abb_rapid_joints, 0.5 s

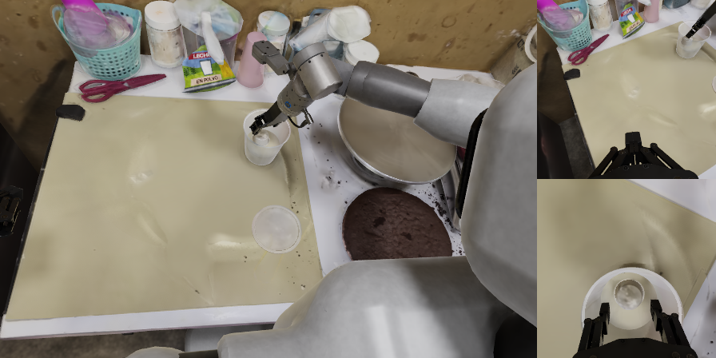R joints 78 8 -92 -65 128 49 -50, 531 48 99, 30 16 -94, 46 -89 0, 48. L joints 66 33 -82 -126 -46 39 -58, 260 435 277, 75 -32 -58, -39 -92 0, 0. Camera 19 206 725, 50 -20 -84, -10 -98 18
T_ROB_R: MoveAbsJ [77.6,7.9,-92.1,-64.5,127.6,49.3,-49.8], vmax, fine, tool0;
T_ROB_R: g_MoveTo 48.4;
T_ROB_L: MoveAbsJ [66.3,33.4,-81.6,-126.3,-46.5,39.4,-58.5], vmax, fine, tool0;
T_ROB_L: g_MoveTo 0.0;

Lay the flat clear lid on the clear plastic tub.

T_ROB_R: MoveAbsJ [80.4,8.8,-90.7,-66.4,132.0,50.7,-53.4], vmax, fine, tool0;
T_ROB_R: g_MoveTo 48.0;
